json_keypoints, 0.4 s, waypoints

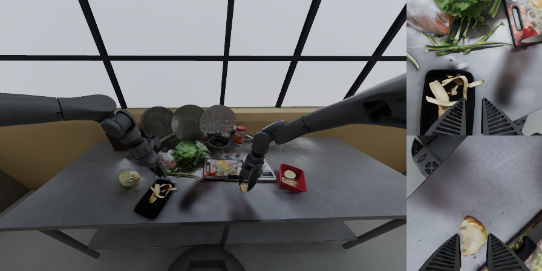R 454 -223 60, -4 7 -100, 71 71 2, 44. L 447 239 169, 10 -22 -97, -29 -94 19, 24. Base. Camera 52 24 673, 84 0 -54, 0 -100 0
{"right": {"points": [459.7, -231.2, 179.4, 431.6, -245.3, 59.2, 476.9, -199.9, 60.4]}, "left": {"points": [435.4, 265.3, 284.9, 441.2, 217.8, 172.7, 453.8, 259.3, 164.5]}, "base": [0.0, 0.0, 0.000]}

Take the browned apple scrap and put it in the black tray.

{"right": {"points": [462.6, -156.6, 209.8, 426.1, -124.3, 96.1, 480.6, -99.8, 101.4]}, "left": {"points": [439.9, 214.4, 268.8, 440.5, 134.7, 176.4, 446.9, 172.0, 154.6]}, "base": [-0.2, 0.0, 0.000]}
